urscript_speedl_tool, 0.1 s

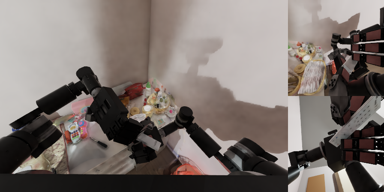R 4 484 201, -63 -77 10, -22 5 -97, 14, tips -25 91 161, -21 130 158, -38 118 106, -36 140 84. L -58 457 251, 5 88 -47, -96 16 21, 59, tips -25 -98 157, -20 -157 170, -29 -180 147, -28 -198 118. Base. Camera 862, 1 73 68, 100 -1 0

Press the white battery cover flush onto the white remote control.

speedl(in_tool([0.000, 0.000, 0.000, 0.00, 0.00, 0.00]), a=5) # right
rq_move(228) # right
set_thumb([0.000, 0.000, 0.000]) # right
set_index([0.000, 0.000, 0.000]) # right
set_middle([0.000, 0.000, 0.000]) # right
set_ring([0.000, 0.000, 0.000]) # right
speedl(in_tool([0.001, 0.006, -0.003, 0.00, 0.00, 0.00]), a=5) # left
rq_move(133) # left
set_thumb([0.000, 0.000, 0.000]) # left
set_index([0.000, 0.000, 0.000]) # left
set_middle([0.000, 0.000, 0.000]) # left
set_ring([0.000, 0.000, 0.000]) # left
set_base([0.000, 0.000, 0.00])
